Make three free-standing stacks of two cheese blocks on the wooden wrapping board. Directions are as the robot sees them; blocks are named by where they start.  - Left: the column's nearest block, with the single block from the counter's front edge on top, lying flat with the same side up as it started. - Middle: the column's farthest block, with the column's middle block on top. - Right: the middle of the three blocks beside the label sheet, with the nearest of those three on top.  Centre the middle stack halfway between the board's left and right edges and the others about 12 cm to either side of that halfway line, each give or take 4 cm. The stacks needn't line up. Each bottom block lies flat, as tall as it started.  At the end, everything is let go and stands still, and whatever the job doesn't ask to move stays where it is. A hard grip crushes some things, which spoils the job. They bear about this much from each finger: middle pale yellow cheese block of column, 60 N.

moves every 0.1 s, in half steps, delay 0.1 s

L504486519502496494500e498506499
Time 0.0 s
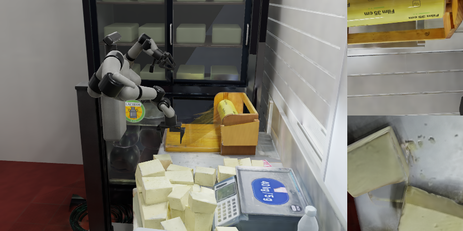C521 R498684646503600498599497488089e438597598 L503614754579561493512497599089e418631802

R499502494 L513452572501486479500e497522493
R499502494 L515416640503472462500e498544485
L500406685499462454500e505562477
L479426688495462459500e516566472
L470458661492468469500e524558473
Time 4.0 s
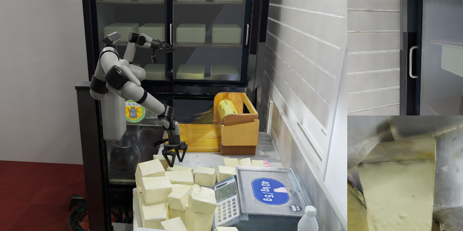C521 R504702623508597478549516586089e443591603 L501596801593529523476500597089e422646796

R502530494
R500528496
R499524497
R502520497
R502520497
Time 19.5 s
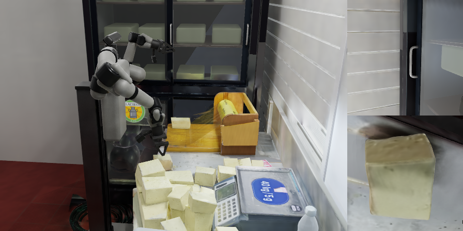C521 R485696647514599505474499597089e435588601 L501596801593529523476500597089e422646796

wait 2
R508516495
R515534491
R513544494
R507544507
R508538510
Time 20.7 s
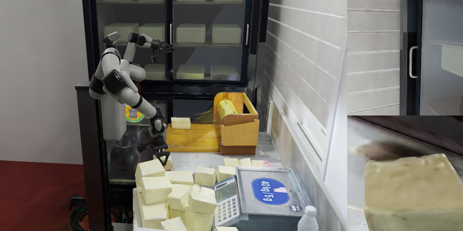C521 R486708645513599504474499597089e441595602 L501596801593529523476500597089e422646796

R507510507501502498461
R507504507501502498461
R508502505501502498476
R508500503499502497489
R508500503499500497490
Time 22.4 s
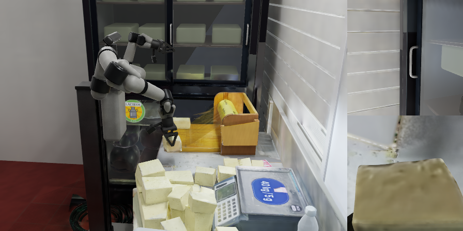C521 R498687654514599503478500598061e442587604 L501596801593529523476500597089e422646796

R503488514
R503492502
R504492500
R504494500
R503494502
R503494502
R503496502
hold
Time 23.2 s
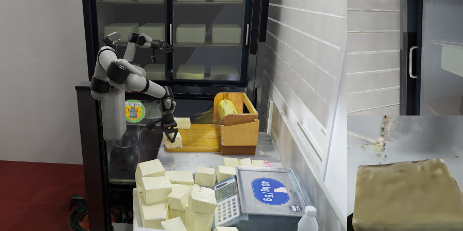C521 R498685657514599504477499597061e444586605 L501596801593529523476500597089e422646796

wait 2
R503500502e503500502
R512504510498502499490e514504504
R526508522498502496490e529510511
R543512540499502494490e545516519
R552516552499504494490e557522527
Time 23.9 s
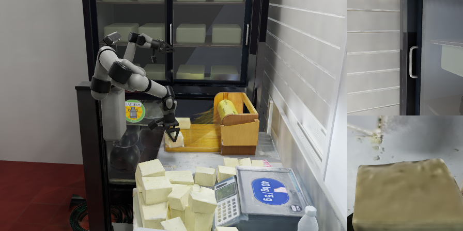C521 R502685660516599502477501597061e448587607 L501596801593529523476500597089e422646796

R558518568500504493490e566528535
R560520584502504494490e572532544
R562518599502506494490e576534556
R560516614501506491490e577536566
R555512630503506492490e575536576
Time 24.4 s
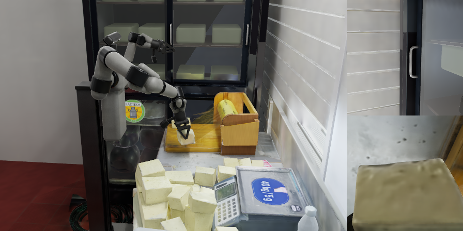C521 R518689678523597500483504598061e464594618 L501596801593529523476500597089e422646796

R545510641503508495490e572538589
R536504649502510497490e563536598
R521498656504510498490e555534604
R506492661504512500490e545530607
R492488657503512502490e534526610
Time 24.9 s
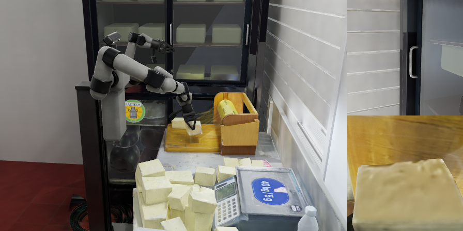C521 R528690712527596498494504600061e480601640 L501596801593529523476500597089e422646796

R478484652505512503490e524522608
R466480647506512506490e514516604
R457478634505510508490e505514600
R453476622502510508490e498510592
R448476607502510508490e495506582
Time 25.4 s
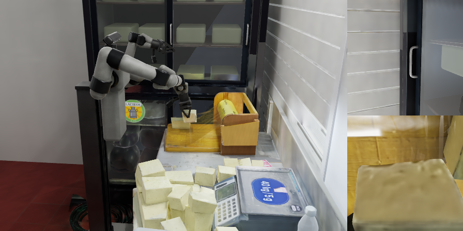C521 R522684746523597496505503600061e484605665 L501596801593529523476500597089e422646796

R449476591502508508490e492502568
R455480571502506508490e491502556
R468486551503506507490e491500540
R482494529e495502523
R492498512e498502511
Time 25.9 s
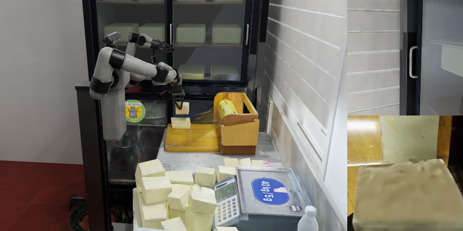C521 R512679764517598496510502599061e483605680 L501596801593529523476500597089e422646796

hold
hold
hold
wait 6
R500506500
R500510500
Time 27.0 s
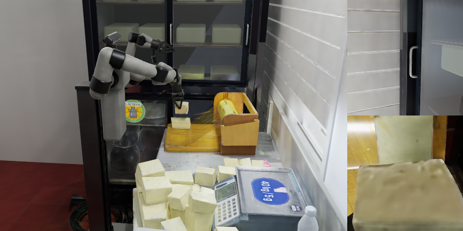C521 R512679765517599496511502599061e482605681 L501596801593529523476500597089e422646796

R500512500
R498512499
R500512500
R499512502
R499514502
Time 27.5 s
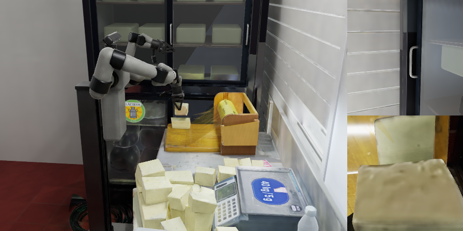C521 R512681765516599496512502599061e482606681 L501596801593529523476500597089e422646796

R499510502
R502510501e497494508
R502512501e497496508
R502512501
R500510500
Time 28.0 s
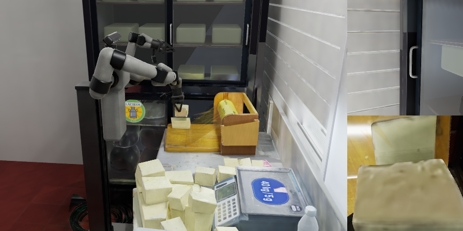C521 R512684765516599496512502599061e482607682 L501596801593529523476500597089e422646796

R499510502
R499514502
R499514502
R499510502
R499510502
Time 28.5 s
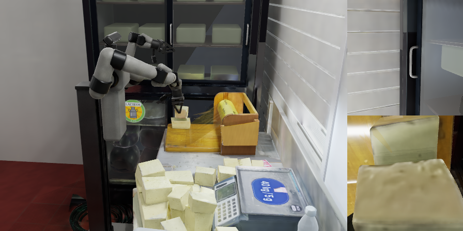C521 R511686765515599496512502599061e482608683 L501596801593529523476500597089e422646796

R502514501
R502516501
R502510501
R499508502
R499510502
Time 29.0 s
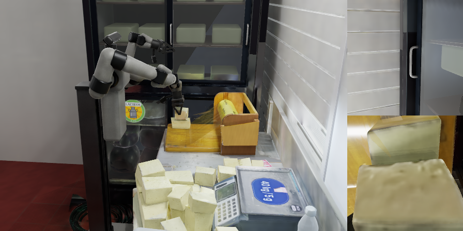C521 R512688765515599496513502599061e481609683 L501596801593529523476500597089e422646796

R500512500
R500510500
R501508503e501516498
R501508503e501516498
R499510502
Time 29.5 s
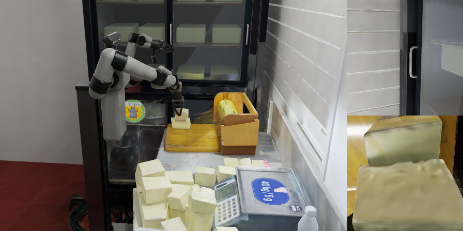C521 R512690765516599496513502599061e481610683 L501596801593529523476500597089e422646796

R500500500500500500490
R500500500
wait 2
R500502500500500500530
R501502498500500500530
R500502500500498500520
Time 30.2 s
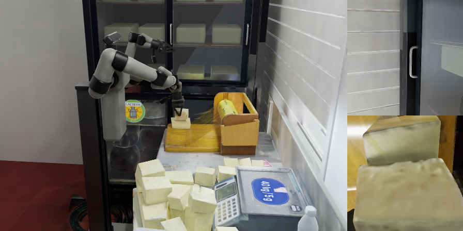C521 R512690765516599496513502599078e481611683 L501596801593529523476500597089e422646796

hold
hold
hold
hold
R496482500
R493460500
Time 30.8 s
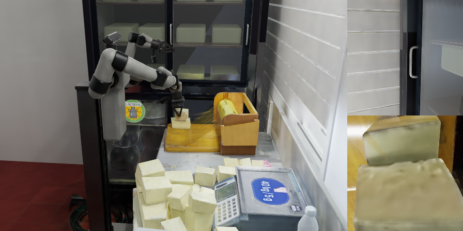C521 R512690765516599496512502599089e482610682 L501596801593529523476500597089e422646796

R481434493
R471426479498502496500
R468440461496504495500
R465454454
R484478466e500464474
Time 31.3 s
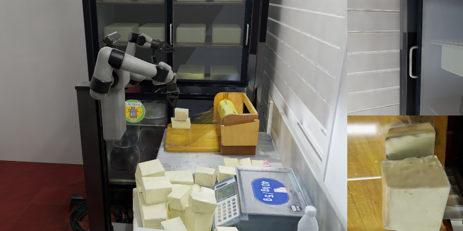C521 R503675763517598497511501599089e483604676 L501596801593529523476500597089e422646796

R502492482e497474493
R512498493
R502502497
R502502497
R502502497
hold
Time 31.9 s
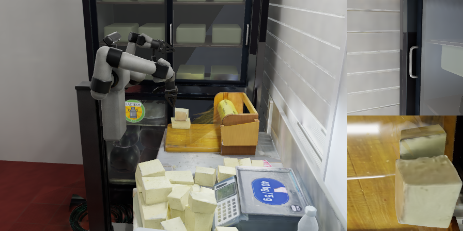C521 R502672760517598496512502599089e483600673 L501596801593529523476500597089e422646796

hold
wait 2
R508500495501500498500e502500494
R530502483505500496500e503502481
R560506465507500493500e505502463
R589510443509502487500e505506444
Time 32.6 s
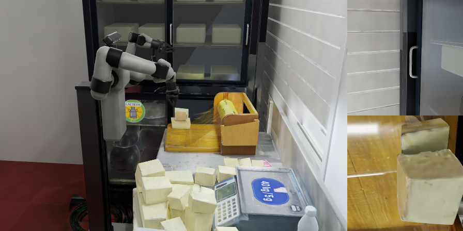C521 R506673758519598498513499599089e483600670 L501596801593529523476500597089e422646796

R606514423511502483500e503508428
R618516397511502483500e498508413
R621516371511502483500e493508403
R620518346509502482500e484506395
R607522322504502483500e473504390
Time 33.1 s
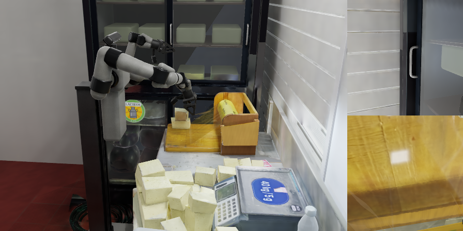C521 R535677734534594507513488598089e483601651 L501596801593529523476500597089e422646796

R589524301500500486500e464502389
R566524286499500487500e452498389
R540526274494500491500e442494394
R513526271490498496500e435490401
R490520275491498499500e430488413
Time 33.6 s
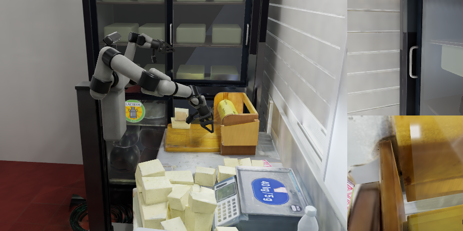C521 R554683682546589507510487599089e472600625 L501596801593529523476500597089e422646796

R467518284491500504500e426484422
R450516300490502508500e428482435
R439512324491502511500e434482448
R437506350491502511500e439484458
R440504379492502509500e448486469
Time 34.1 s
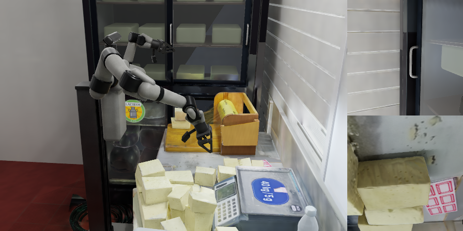C521 R544686632542591499511496599089e456596608 L501596801593529523476500597089e422646796

R450502416496500507500e461488480
R466502452498500506500e477494488
R484502485e492498495
R495504504
R498500506
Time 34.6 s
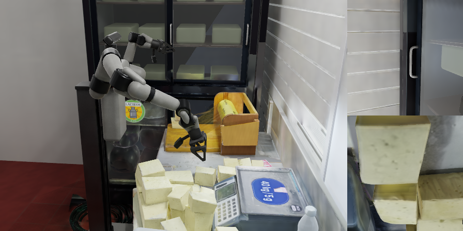C521 R536687615538592496513499599089e448594603 L501596801593529523476500597089e422646796

R498500506
R498500506
R498500506
R500500504
hold
hold
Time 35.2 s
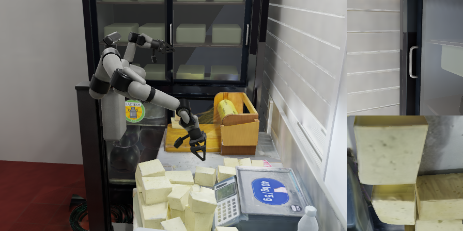C521 R536687615538593496513499599089e449594604 L501596801593529523476500597089e422646796

hold
R517508496
R533512490
R550520482499500502500
R549524479500498504500
R541520488
R530518493
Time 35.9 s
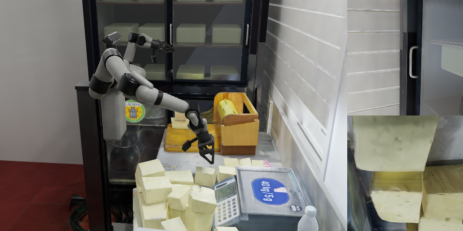C521 R546690612537593496511500599089e456600607 L501596801593529523476500597089e422646796

R526518493501500503500
R523516491
R518512495
R513510494
R509506494
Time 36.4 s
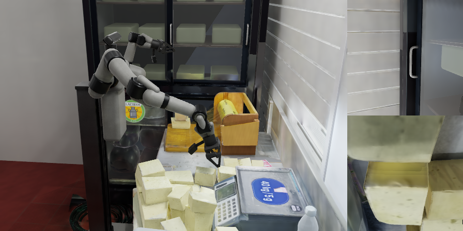C521 R552693611536593497510499599089e463604611 L501596801593529523476500597089e422646796

R505508496
R503510495501500503500
R504512493
R503512495
R504512498
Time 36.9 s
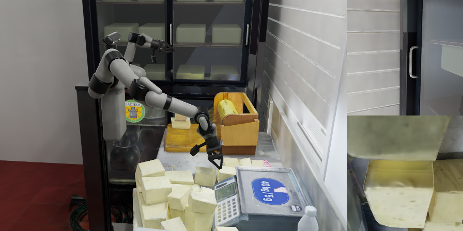C521 R554694610535594497510499600089e465606613 L501596801593529523476500597089e422646796

R502508497
R500504496
R499502494
R499502494
R499500494
R499500494
R499500494
R499500494
hold
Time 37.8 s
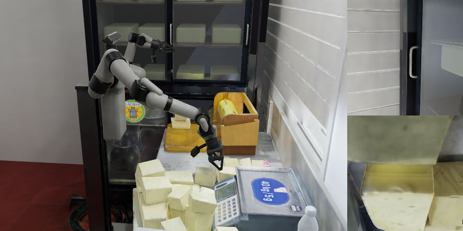C521 R554696610535594498510499600089e466608614 L501596801593529523476500597089e422646796

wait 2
R502514494
R504528490500504500500
R505536496
R507534507
R512530508
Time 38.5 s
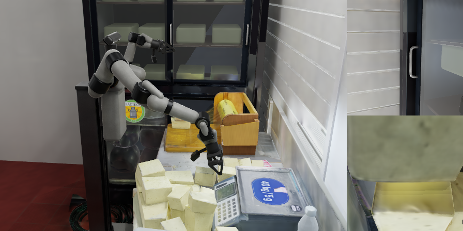C521 R554701608534594496512500599089e468611616 L501596801593529523476500597089e422646796

R511530505
R510530506
R509528508
R507516507501498498460
R506504506501498498460
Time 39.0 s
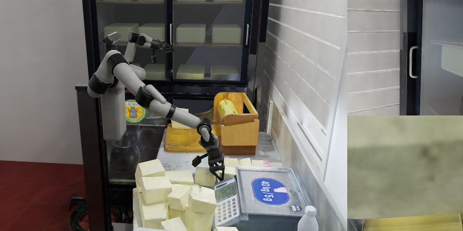C521 R556708608534594497512499599082e471616620 L501596801593529523476500597089e422646796

R505498503499500497470
R504498500498500499485
R506498499498500499485
R504498500499500497485
R507484497
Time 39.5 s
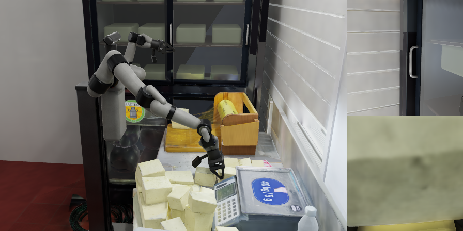C521 R556708608534594497511499599060e471616620 L501596801593529523476500597089e422646796

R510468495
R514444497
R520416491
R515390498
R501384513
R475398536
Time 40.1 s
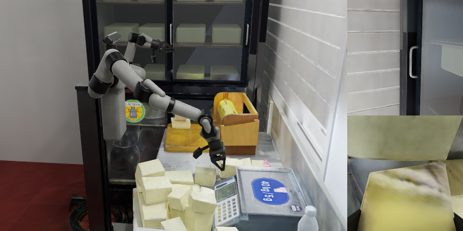C521 R556695609534594497512499599060e468608617 L501596801593529523476500597089e422646796

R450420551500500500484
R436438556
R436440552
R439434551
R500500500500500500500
